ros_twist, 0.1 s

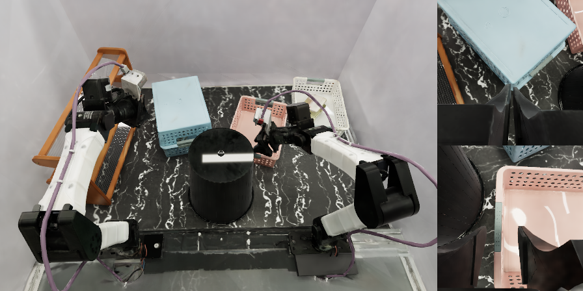R 309 -113 137, 31 80 -51, 95 -31 9, 40. L 338 242 274, 75 -43 -51, -49 -87 1, 0. Camera -199 21 864, 57 0 -82, -2 -100 -1

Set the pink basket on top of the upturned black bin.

right_twist: {linear: {x: -0.002, y: -0.001, z: -0.116}, angular: {x: -0.01, y: 0.03, z: 0.00}}
right_gripper: {position: 0.040}
left_twist: {linear: {x: 0.000, y: 0.000, z: 0.000}, angular: {x: 0.00, y: 0.00, z: 0.00}}
left_gripper: {position: 0.000}
